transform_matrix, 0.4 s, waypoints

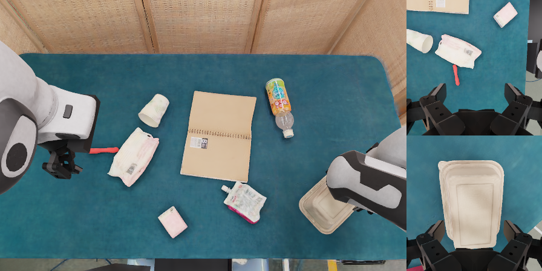R 325 -392 85, -15 2 -99, -73 -68 10, 85. L 334 253 315, 2 -1 -100, -100 -1 -2, 85. Camera 169 -10 868, 36 2 -93, 8 -100 1
right matrix: 0.671 -0.726 -0.152 0.325 -0.732 -0.681 0.017 -0.392 -0.116 0.100 -0.988 0.085; gripper: 0.085
left matrix: 0.010 -1.000 0.018 0.334 -1.000 -0.010 -0.010 0.253 0.010 -0.018 -1.000 0.315; gripper: 0.085

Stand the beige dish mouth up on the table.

right matrix: 0.676 -0.721 -0.150 0.326 -0.727 -0.686 0.023 -0.392 -0.119 0.094 -0.988 0.082
